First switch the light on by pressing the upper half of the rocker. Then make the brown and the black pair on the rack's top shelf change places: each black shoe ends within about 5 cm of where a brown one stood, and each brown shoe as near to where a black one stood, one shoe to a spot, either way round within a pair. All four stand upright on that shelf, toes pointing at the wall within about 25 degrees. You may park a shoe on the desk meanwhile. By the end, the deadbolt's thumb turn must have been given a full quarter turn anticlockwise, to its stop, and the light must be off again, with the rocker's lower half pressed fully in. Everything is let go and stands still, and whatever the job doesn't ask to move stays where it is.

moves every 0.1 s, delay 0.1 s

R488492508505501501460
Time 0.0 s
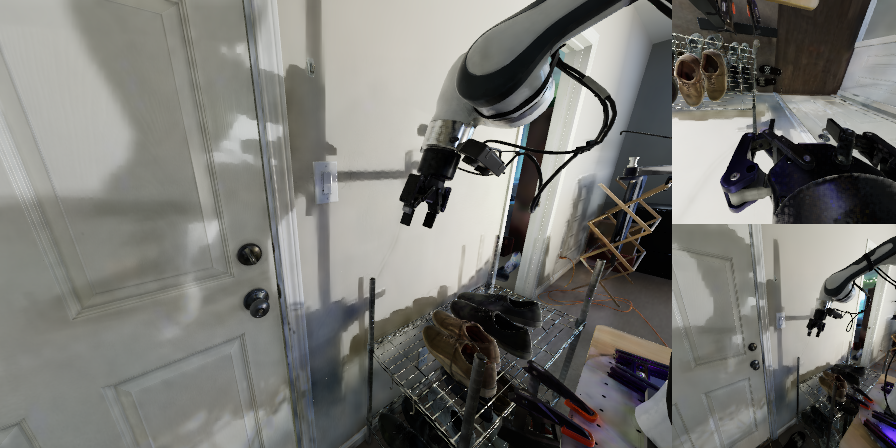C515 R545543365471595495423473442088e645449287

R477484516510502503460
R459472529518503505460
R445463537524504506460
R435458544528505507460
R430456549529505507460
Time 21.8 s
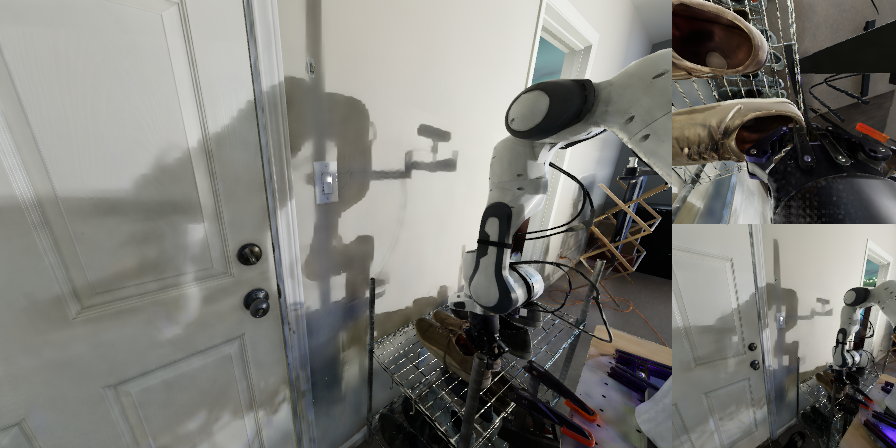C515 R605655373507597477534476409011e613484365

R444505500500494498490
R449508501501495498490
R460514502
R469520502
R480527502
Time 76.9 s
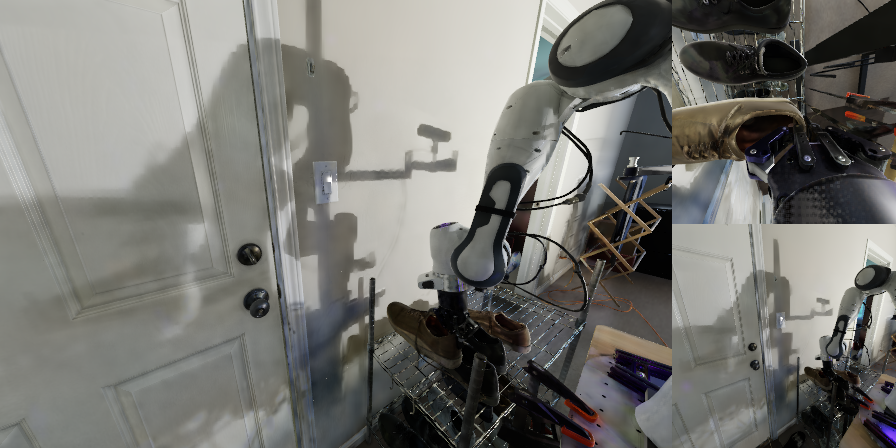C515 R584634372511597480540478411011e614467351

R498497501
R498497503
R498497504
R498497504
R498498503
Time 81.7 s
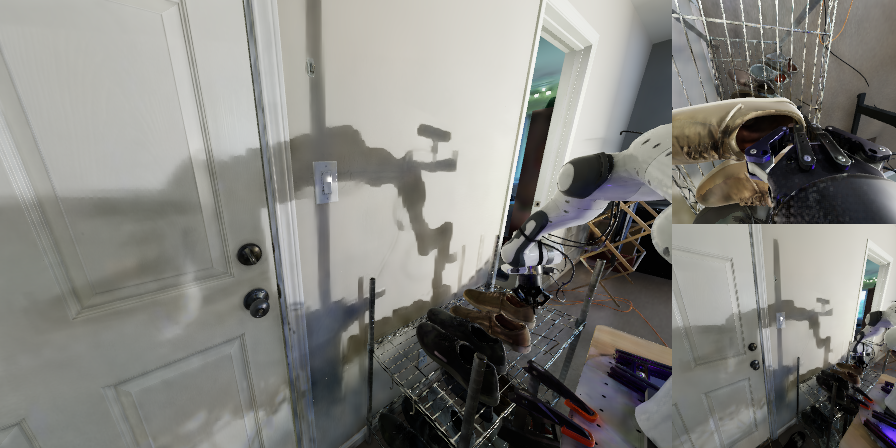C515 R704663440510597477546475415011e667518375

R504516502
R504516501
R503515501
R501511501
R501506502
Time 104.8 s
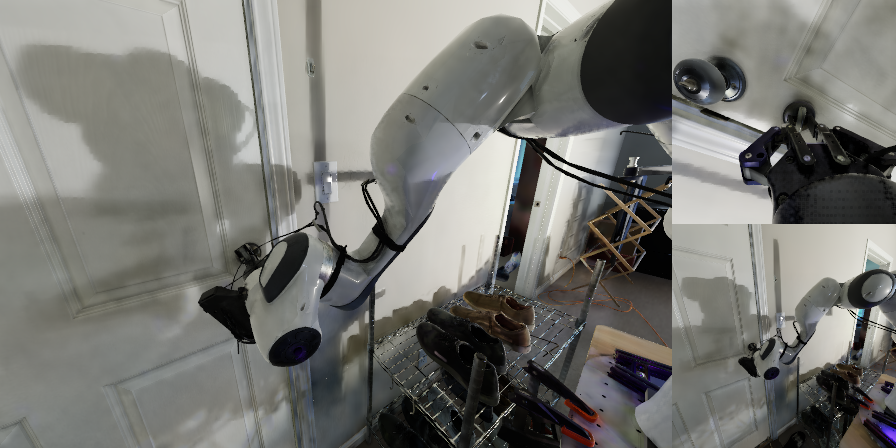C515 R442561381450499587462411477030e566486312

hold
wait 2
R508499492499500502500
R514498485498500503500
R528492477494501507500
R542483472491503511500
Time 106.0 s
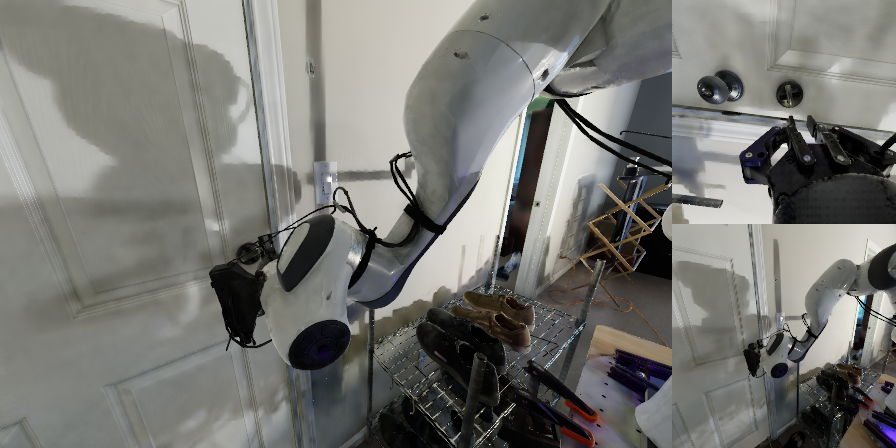C515 R460552374456507589498400507021e580470309

R583452528463507545493
R580454532462507546487
R578456533462507546492
R570460533466507542489
R563464533469506538495
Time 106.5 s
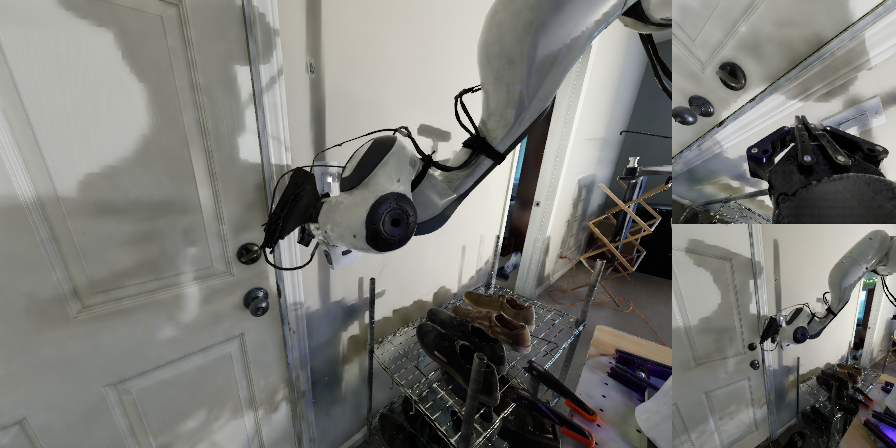C515 R483536389457524587554429546004e603454311

R550470532476504531500
R539476532481503525500
R528483528487502518500
R519488524490501513500
R511493513494499508500
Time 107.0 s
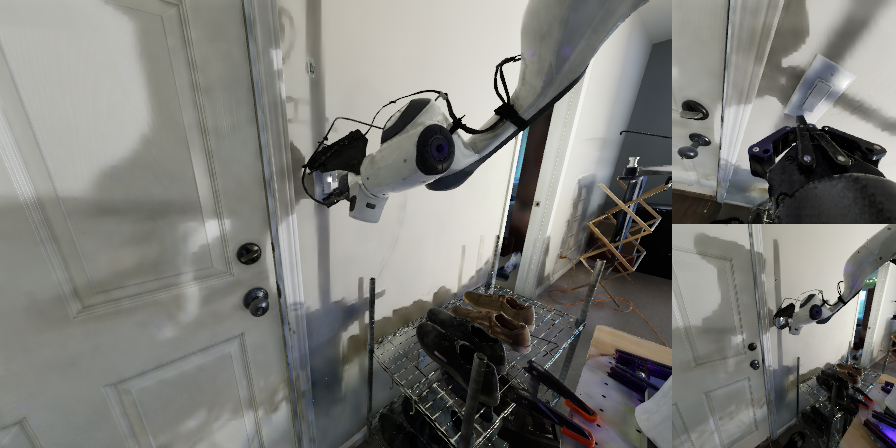C515 R497527403454531583575463555000e617450311

R504496505497498504500
R501497500
R500498497
R500497497
R500497498
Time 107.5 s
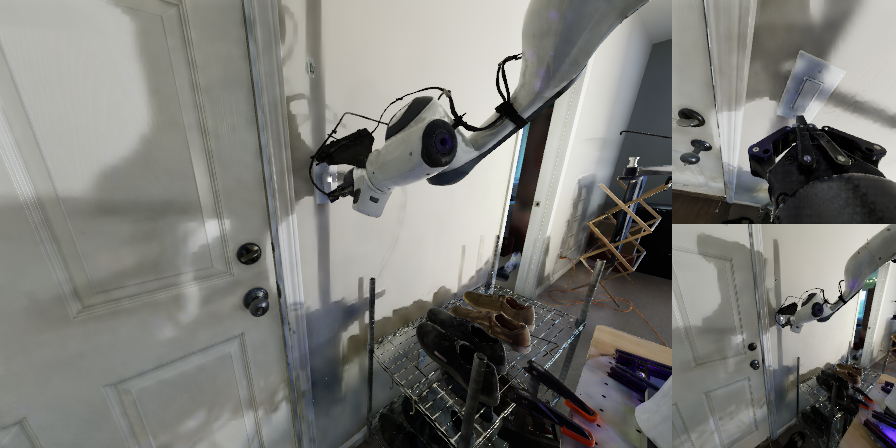C515 R498526404452532582576467557000e618449311

R501497498
R502497499
R502498499
R501499499
hold
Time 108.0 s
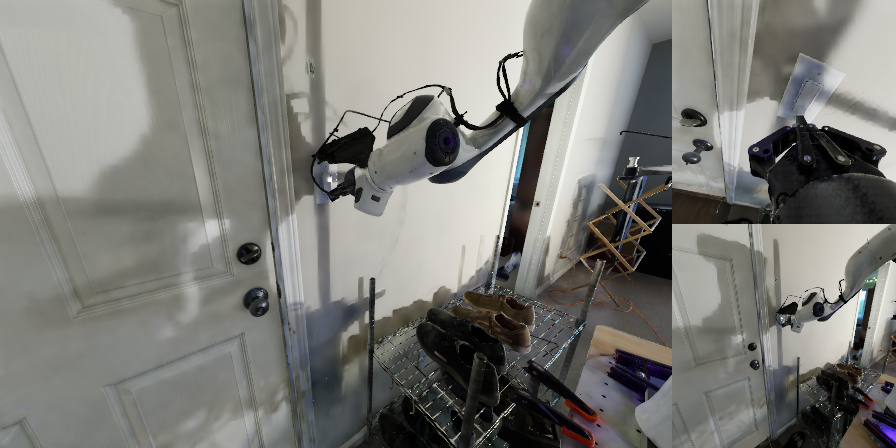C515 R498525404451531581575467558000e619449311

R501501499
R501502499
R502502499
R502502500
R502501500
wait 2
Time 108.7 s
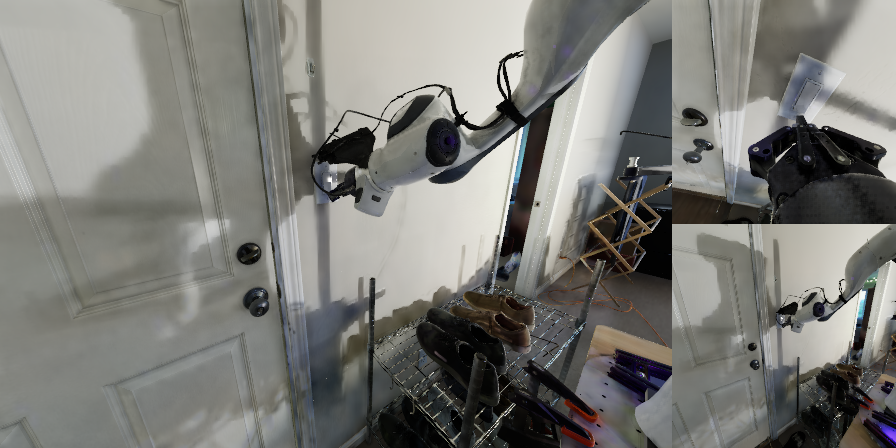C515 R498526404451532581575467558000e619449311

hold
R499499502
R498499505
R497500506
R495499508
R493500510
R491500510
R490500511
R489501511
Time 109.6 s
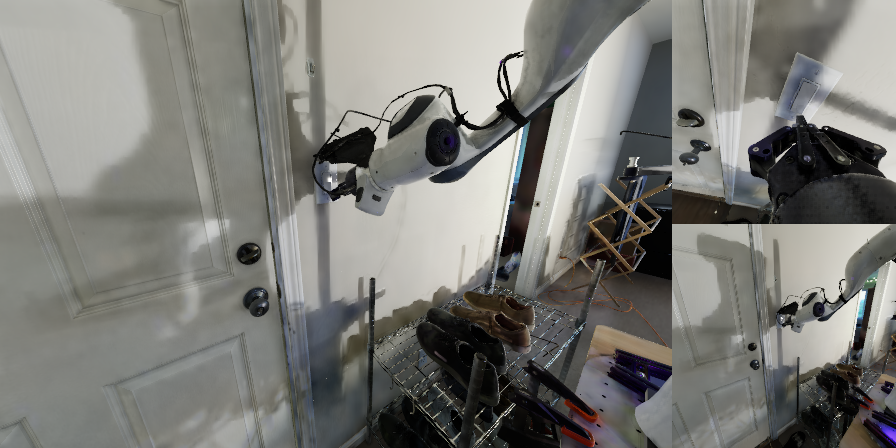C515 R499525405451531582575467557000e619449311

R488502511
R487503511
R487504511
R487504511
R487504511
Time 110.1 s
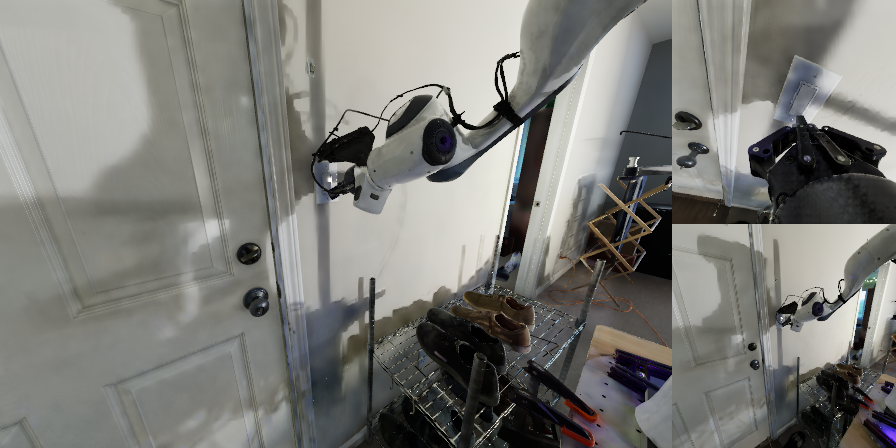C515 R498525407452531582575467557000e618450312

R487504511
R487504511
R488504511
R488504511
R488504511
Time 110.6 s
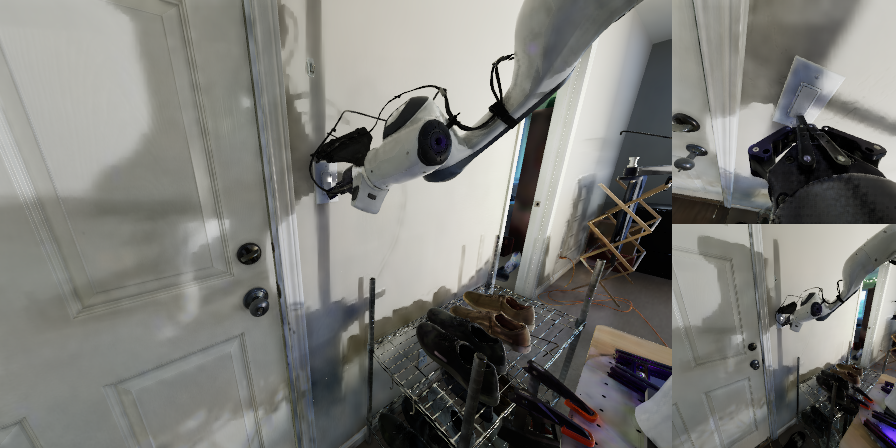C515 R497525409452531582575467557000e616450313

R487504511
R487504511
R487504511
R487503512
R487504512
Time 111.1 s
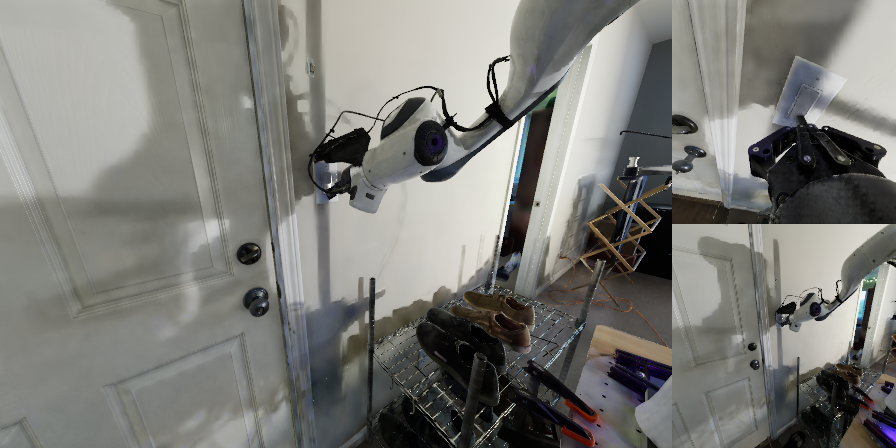C515 R496525410451531582575467557000e616450313

R487503513
R486503515
R500500500
hold
hold
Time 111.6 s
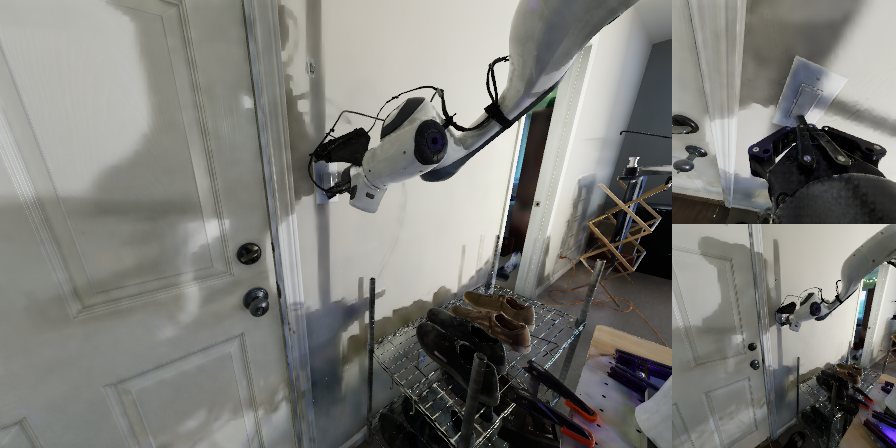C515 R496525410451531581575467558000e616450313

hold
R508500487
R516500474
R522499463500500500540
R527497456501501501540
R530496454501502501540
R526496464501503501535
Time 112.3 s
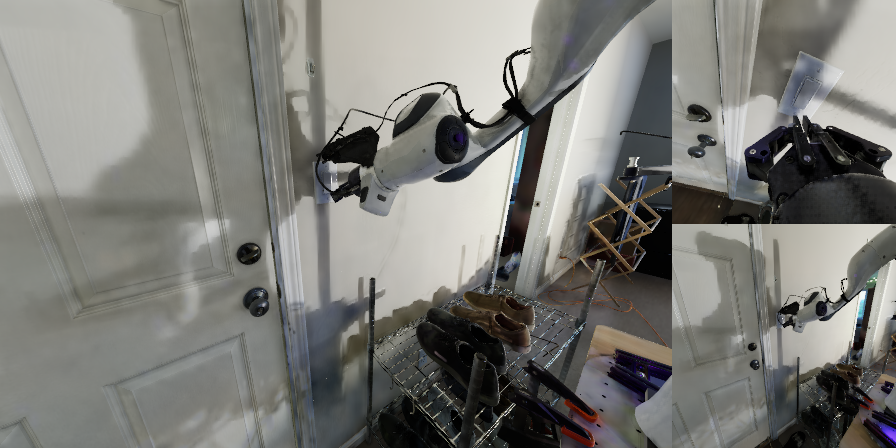C515 R502526397449533580573468560025e624448308

R527496465501503501540
R527496468502503500540
R526497470502503500540
R523497473502503499540
R520497478502503499534
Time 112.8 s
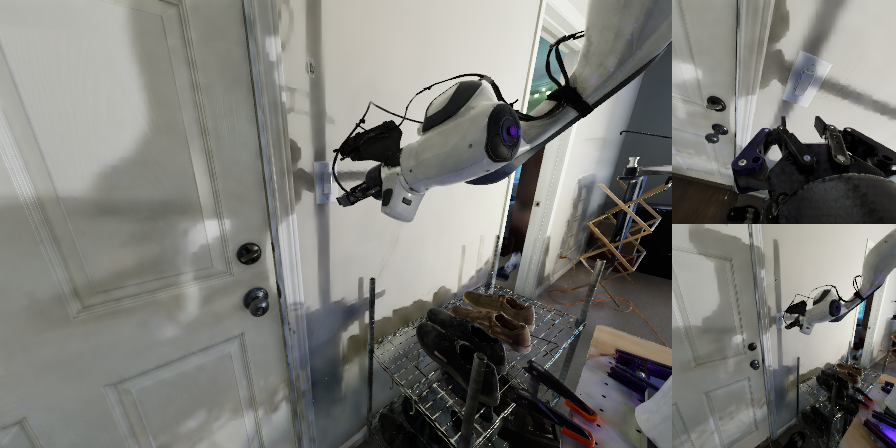C515 R508526386449532579574470560063e634447302

R517497483502503499525
R514497487502503498517
R512497489502503498509
R510497491502503498500
R509497492503503498500
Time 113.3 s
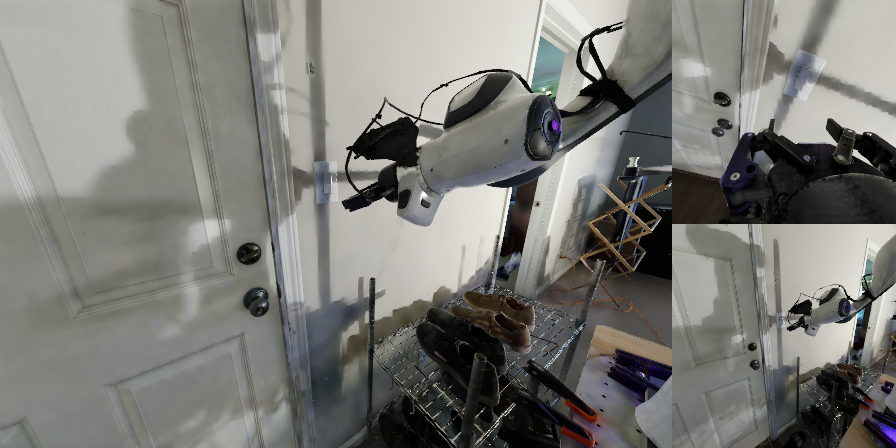C515 R513525380449532580574470560088e640447299

R508497492503503498500
R508497492502503498500
R507497494502503498500
R505497497502503498500
R504497499502502498500
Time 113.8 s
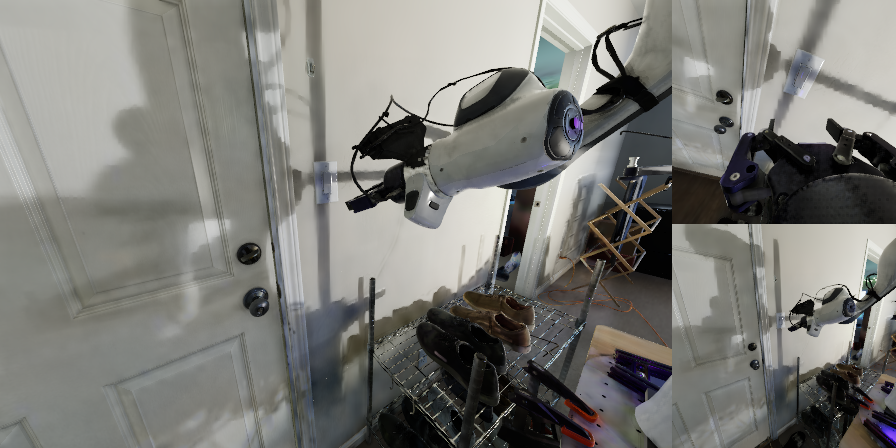C515 R515525377449532580574470560088e642447298

R503498500502502498500
R502498501502502498500
R501498501502502498500
R501498501502502498500
hold
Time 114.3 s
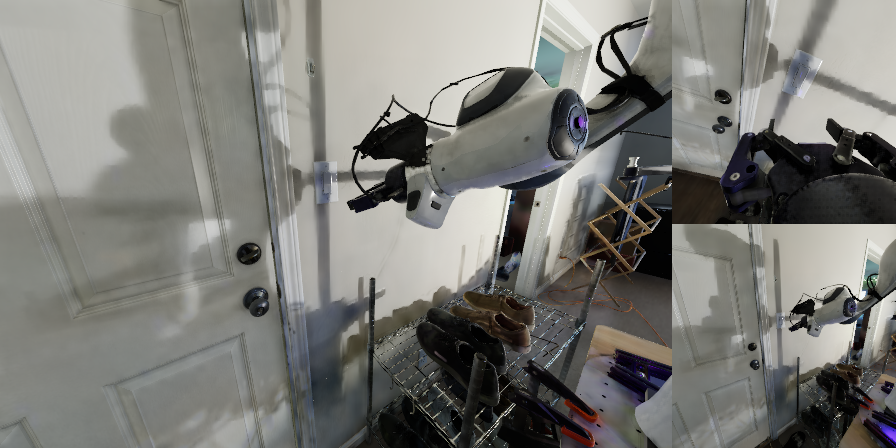C515 R515525377450532581575468558088e643447297

hold
hold
hold
hold
hold
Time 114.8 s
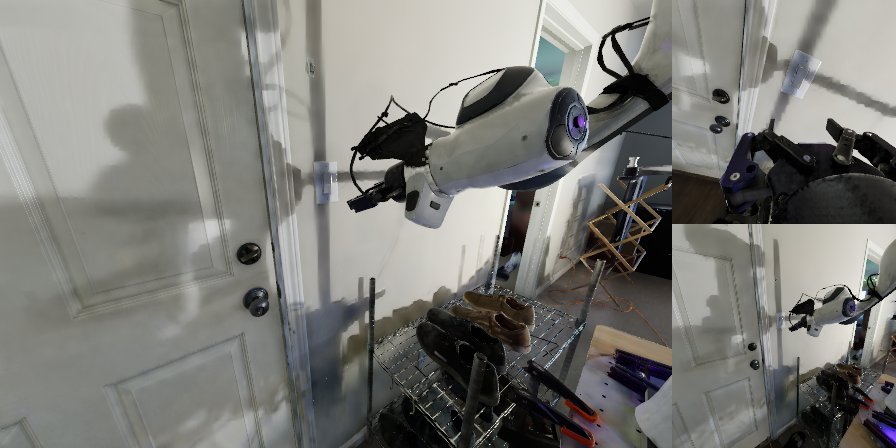C515 R515525378451531582575467557088e643447298

hold
hold
hold
hold
hold
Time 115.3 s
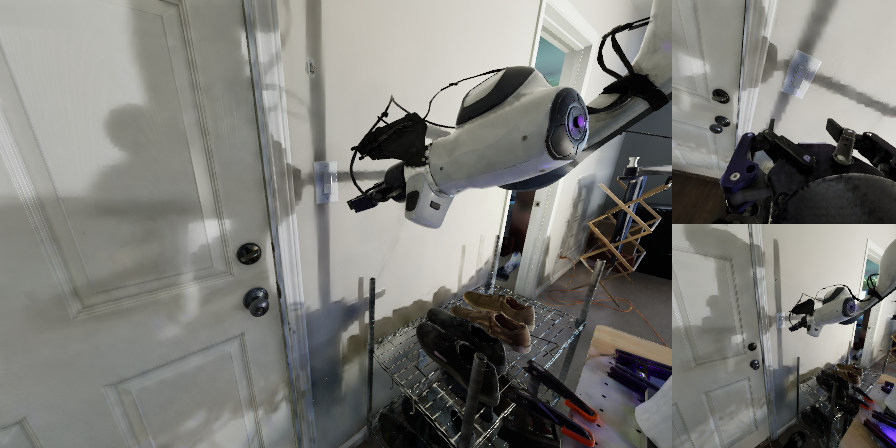C515 R515525378451531582575467557088e643447298

hold
hold
hold
hold
hold
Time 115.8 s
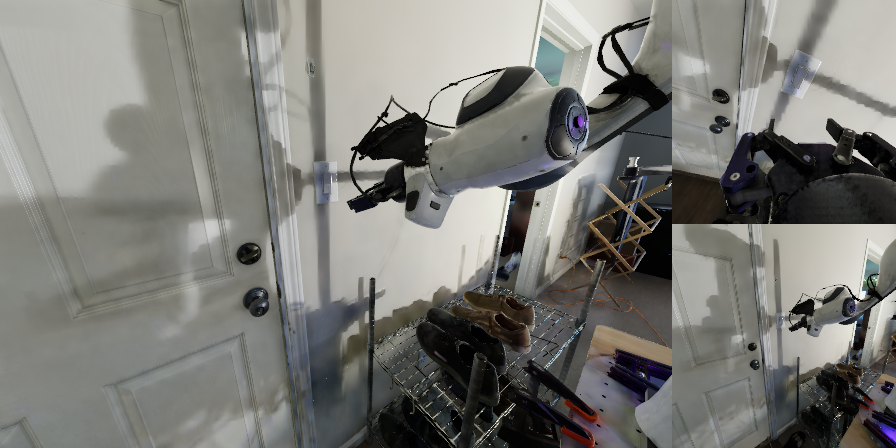C515 R515525378451531582575467557088e643447298

done
